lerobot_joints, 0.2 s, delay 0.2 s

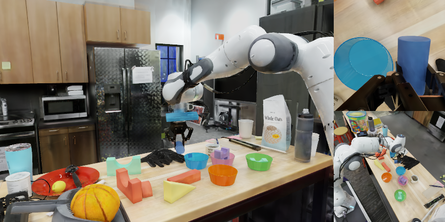R joints 2 25 -5 -94 0 118 34, 668 -29 111, -3 -2 -100, 60 80 -3, 34. Camera -79 663 440, 76 -63 -15, -64 -77 -2
{"j1.pos": 2.2, "j2.pos": 24.9, "j3.pos": -4.9, "j4.pos": -94.0, "j5.pos": 0.3, "j6.pos": 118.4, "j7.pos": 34.4, "grip.pos": 39}

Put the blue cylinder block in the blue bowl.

{"j1.pos": -1.8, "j2.pos": 22.2, "j3.pos": -5.9, "j4.pos": -99.9, "j5.pos": 2.2, "j6.pos": 122.7, "j7.pos": 28.3, "grip.pos": 0}
